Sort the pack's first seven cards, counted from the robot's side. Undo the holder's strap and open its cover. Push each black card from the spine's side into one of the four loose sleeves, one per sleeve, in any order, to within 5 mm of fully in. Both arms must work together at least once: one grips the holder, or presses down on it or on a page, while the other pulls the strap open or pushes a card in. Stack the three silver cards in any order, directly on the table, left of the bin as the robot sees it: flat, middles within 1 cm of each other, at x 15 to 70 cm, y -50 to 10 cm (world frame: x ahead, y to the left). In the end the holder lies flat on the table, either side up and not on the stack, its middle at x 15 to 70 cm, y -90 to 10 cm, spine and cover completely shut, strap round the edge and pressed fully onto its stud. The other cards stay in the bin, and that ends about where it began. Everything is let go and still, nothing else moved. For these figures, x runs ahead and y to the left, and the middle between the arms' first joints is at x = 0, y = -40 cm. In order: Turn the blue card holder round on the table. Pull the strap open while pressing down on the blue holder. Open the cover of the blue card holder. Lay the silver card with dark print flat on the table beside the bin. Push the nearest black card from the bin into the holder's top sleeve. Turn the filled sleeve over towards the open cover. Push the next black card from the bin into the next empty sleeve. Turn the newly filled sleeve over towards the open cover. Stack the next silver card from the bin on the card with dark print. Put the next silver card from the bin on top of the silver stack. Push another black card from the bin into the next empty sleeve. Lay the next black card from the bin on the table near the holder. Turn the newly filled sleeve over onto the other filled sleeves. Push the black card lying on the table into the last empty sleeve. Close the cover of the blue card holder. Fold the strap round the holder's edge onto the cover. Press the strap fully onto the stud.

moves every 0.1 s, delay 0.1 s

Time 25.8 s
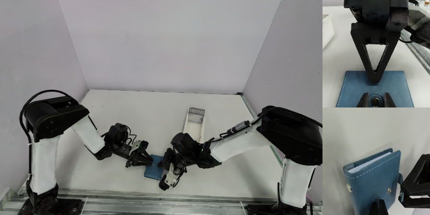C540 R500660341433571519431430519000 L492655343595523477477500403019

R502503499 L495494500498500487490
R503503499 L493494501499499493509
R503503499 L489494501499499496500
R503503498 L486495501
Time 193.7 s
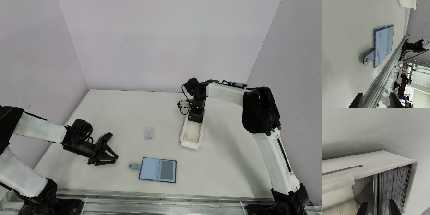C540 R553651418514591540528458586022 L455650342588547492547412496032

R500502503
R499502502
R499502502
R499502502
R499502502
R499502502
R499502502
R499502502
R499502502
R500502502
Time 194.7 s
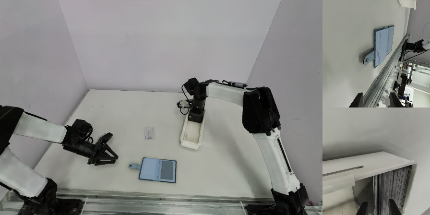C540 R553651418513591540527458586022 L455650342588547492547412496032

R500502501
R500503500
R500503500
R500503500
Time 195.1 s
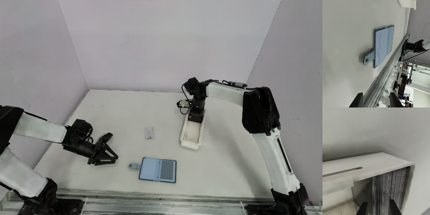C540 R552652419513591540527458586022 L455650342588547492547412496032

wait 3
R501499501
R501498503
R501498503501501500496
R501499502
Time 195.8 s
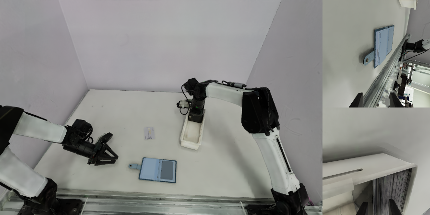C540 R552651420513590541527457586021 L455650342588547492547412496032

R503501500
R503502499
R503502499
R503502499
R503501499499500499495
R503500499499500499495
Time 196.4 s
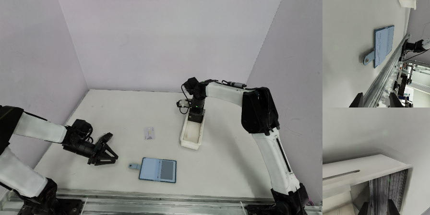C540 R552651420513590541527457586018 L455650342588547492547412496032

R503499499499500499492
R502498498499500499495
R502497498499500499494
R501497498
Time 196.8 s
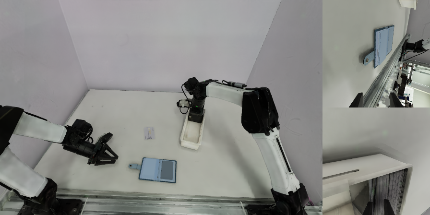C540 R552651420513590541527457586009 L455650342588547492547412496032

R501497498499500499491
R501497498499500499494
R502498498
R502498498
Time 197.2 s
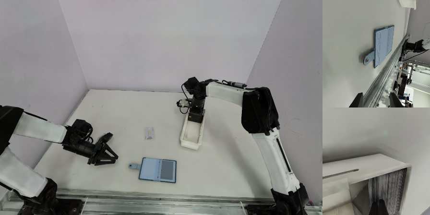C540 R552651420513590541527457586000 L455650342588547492547412496032

R501498498
hold
hold
hold
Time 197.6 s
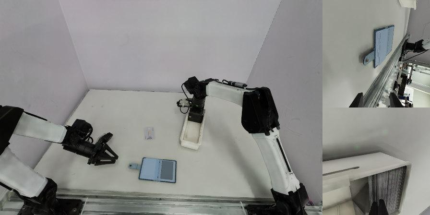C540 R553650419513591540527458586000 L455650342588547492547412496032

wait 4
R500501501
R500502501
R499502500501500500514
R499502499501500500510
R499501497501500500515
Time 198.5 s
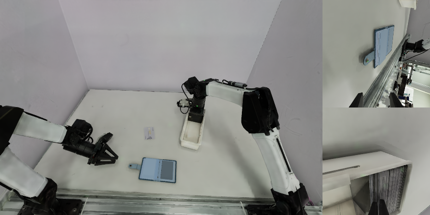C540 R553650419514591540527458586011 L455650342588547492547412496032

R498500496500500500505
R498497494500500500510
R498494492500500500506
R499485494500500501505
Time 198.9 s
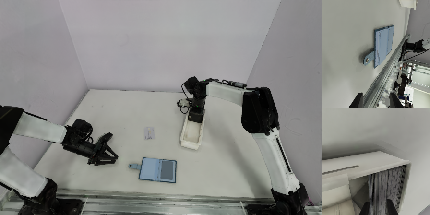C540 R553650419514590540527457586020 L455650342588547492547412496032

R500475496
R500466499
R499457503
R500468502
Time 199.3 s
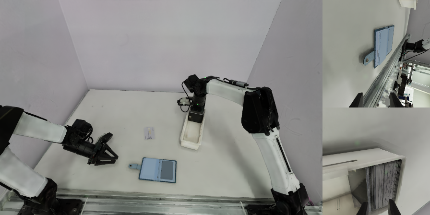C540 R552641421513589543528455585021 L455650342588547492547412496032

R501486496
R503501492496500498500
R502504493496500499500
R501503495
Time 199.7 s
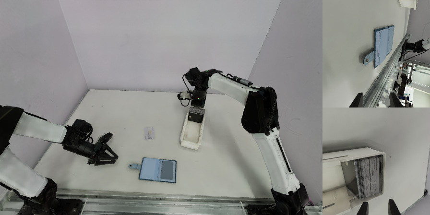C540 R553639420514590541527457586021 L455650342588547492547412496032

R499502498
hold
hold
hold
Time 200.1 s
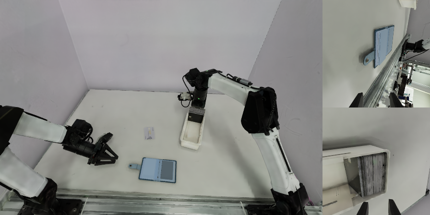C540 R553639419514590540527457586021 L455650342588547492547412496032

R498511498
R499519497
R499526496
R499523496
R496509500504500502500
R495503503505500503500
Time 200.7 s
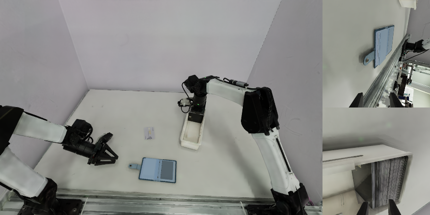C540 R554649417516592537526460588021 L455650342588547492547412496032

R496500503505501503500
R498497503504501502500
R498498502504501502500
R499499501503501502500
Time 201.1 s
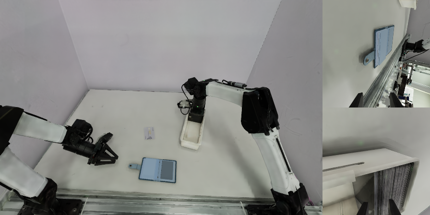C540 R553651418515591538527459587021 L455650342588547492547412496032

R499501501503501502500
R500500501
R500499502
R500499502
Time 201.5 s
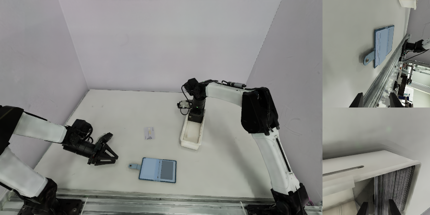C540 R553652419515591539527458587021 L455650342588547492547412496032

R500500502
hold
hold
hold
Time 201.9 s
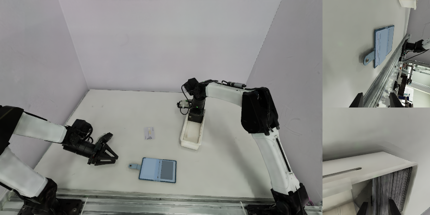C540 R553652419514591540527458586021 L455650342588547492547412496032

hold
R501500501
R502500502
R501497502
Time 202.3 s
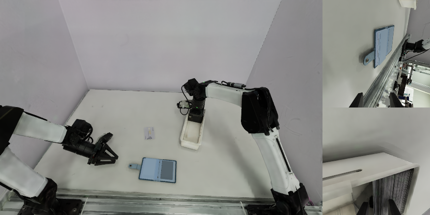C540 R553653419514590540528457586021 L455650342588547492547412496032

R501498502
R502498502
R502498502
R502498501
R502497501500500500493
R501496501500500500493
R501495500500500500490
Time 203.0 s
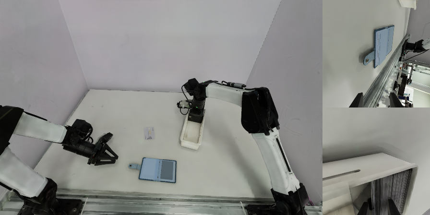C540 R553652420514590541528457586016 L455650342588547492547412496032

R501494499500500499493
R501494499500500499492
R501494500
R501493501501500499491
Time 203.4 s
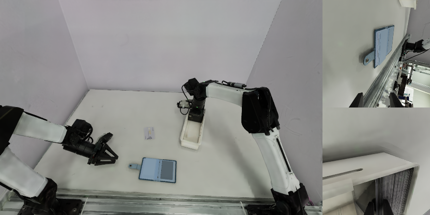C540 R553652419513591540528458586006 L455650342588547492547412496032

R501494501501500499494
R501494501
R501494501
R501494501
R501495501
R501495502
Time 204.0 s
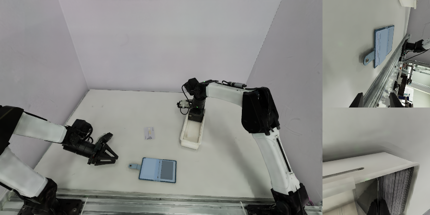C540 R553652419513591540528458586003 L455650342588547492547412496032

R501495502
R501496501
R500497501
R500498501
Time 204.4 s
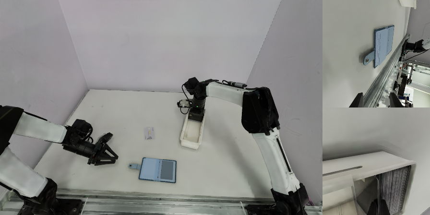C540 R553651419514591540528458586003 L455650342588547492547412496032

R500498501
hold
R500500501
R500501501
R500501500500500500514
R500501499500500500507
R499500497500500500512
R497499495
R496496493499499501511
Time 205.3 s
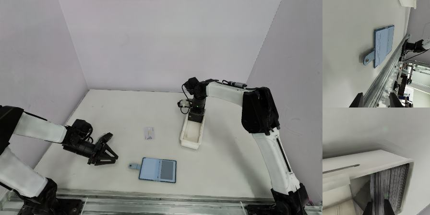C540 R554651420516590541528456586016 L455650342588547492547412496032

R495493491499499501507
R496484494499499502505
R498475497
R497466500
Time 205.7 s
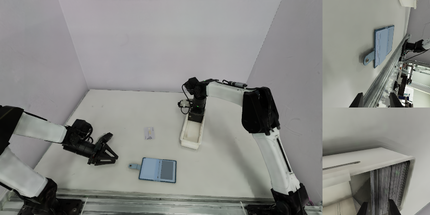C540 R554648419516590540527457586021 L455650342588547492547412496032

R497462502
R497475498
R499491494497499501500
R500505491495499500500
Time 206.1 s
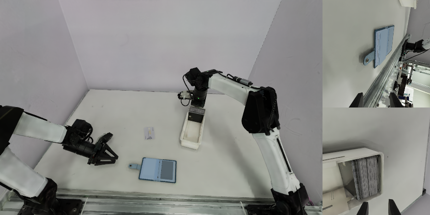C540 R553638421514589544528454584021 L455650342588547492547412496032

R500508492495499500500
R499507494496499500500
R498506495497499501500
R498506496497499501500
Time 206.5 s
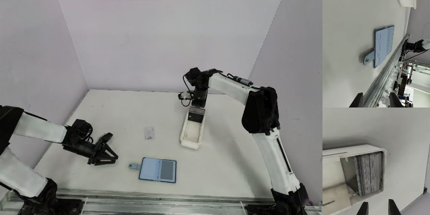C540 R554638420515589542528455585021 L455650342588547492547412496032

R497505497
R497505498
R498504498
R498504499
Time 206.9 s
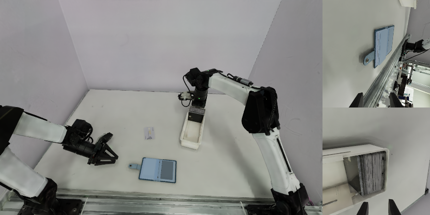C540 R553639419514590541528457586021 L455650342588547492547412496032

R499503500
R499503501
R500503501
R500502501
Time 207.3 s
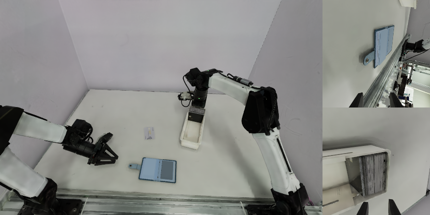C540 R553639419514590540528457586021 L455650342588547492547412496032

R500502501
R500502501
R500502501
R500502501
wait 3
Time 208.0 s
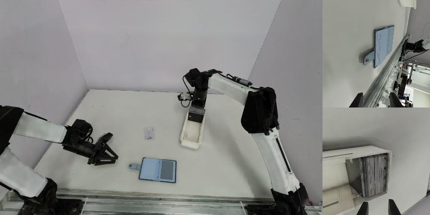C540 R553640420514591540528458586021 L455650342588547492547412496032

hold
R501510499
R500519499
R500525499
R501525499
R499515501
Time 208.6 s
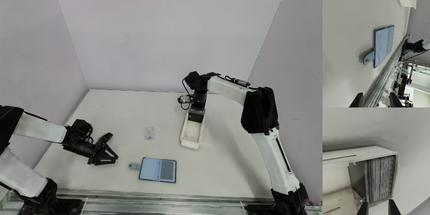C540 R553645419515591538527459587021 L455650342588547492547412496032

R499512502
R499510502
R500509501
R500509500
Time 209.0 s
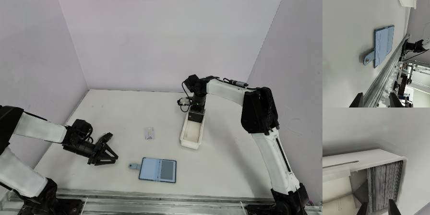C540 R553648419514591539527458587021 L455650342588547492547412496032

R500510500
R501511499
R501510500
R502509500
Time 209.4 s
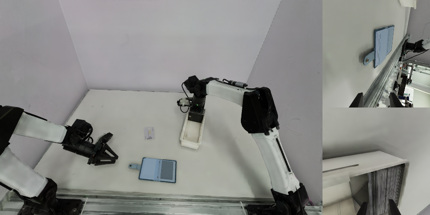C540 R553650420514591540528458586021 L455650342588547492547412496032

R502508501
R503509502
R503509501
R503509501
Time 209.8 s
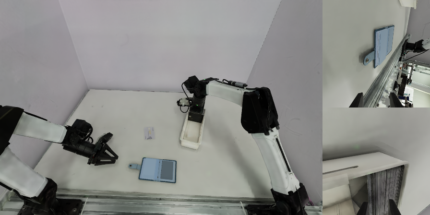C540 R553650420514590541527457586021 L455650342588547492547412496032

R503508501
R502507501
R502506501
R502506501
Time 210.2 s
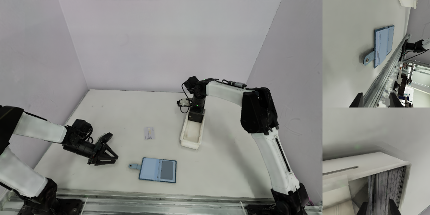C540 R553650420514590540527457586021 L455650342588547492547412496032

R502506500
R502506499
R502506497
R501503498
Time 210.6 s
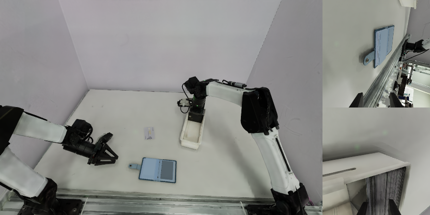C540 R554652421514590540528457586021 L455650342588547492547412496032

hold
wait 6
R500499500
R500498500500500500493
R499497500500500500493
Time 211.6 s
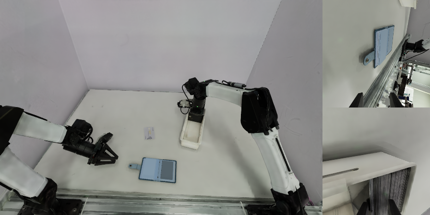C540 R554652420514591540528458586020 L455650342588547492547412496032

R499496500500500500490
R500494500501500500494
R499494500501500500493
R499493500
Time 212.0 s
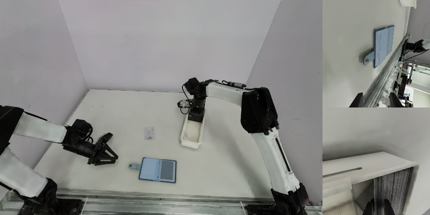C540 R554652420514591539527458587009 L455650342588547492547412496032

R499493500501500500491
R499493501501500500493
R500494501
R500494501
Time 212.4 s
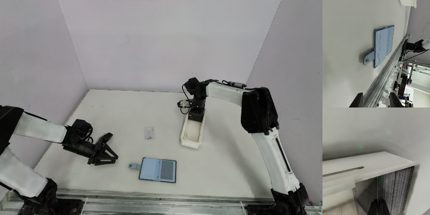C540 R554652420514591539527458587002 L455650342588547492547412496032

R500494501
R500494501
R500494501
R500494501
R499494501
R499495501
R499495502
R500497501
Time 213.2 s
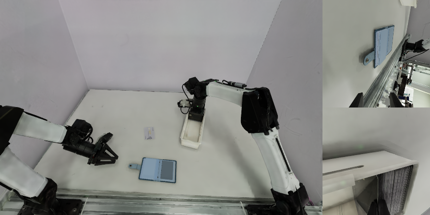C540 R554651420514591539527458587002 L455650342588547492547412496032

R500497501
R499498501
R500498500
hold
R500498501
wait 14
R499498498494500502498
R498496495488500505498
R497496492485500505498
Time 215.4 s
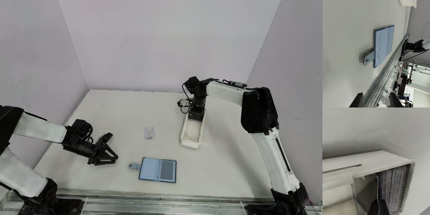C540 R553646421513590540528457586002 L455650342588547492547412496032

R498510485481500505498
R498523479482500502499
R498524477486500500499
R498511480491500499499
